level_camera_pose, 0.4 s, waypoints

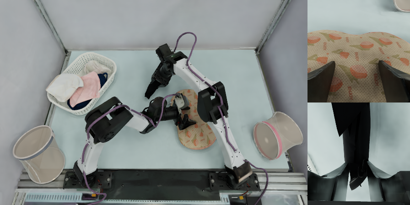R -9 897 643, -28 90 32, 82 40 -41, 31. L 150 892 458, 96 18 23, 24 -7 -97, 77. Camera 963, -2 86 51, 100 2 0
R498724411472590532582540459031 L537723364596518523524493403077

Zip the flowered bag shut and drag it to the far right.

R497735408474593528583536457000 L537725364595521523525491404078
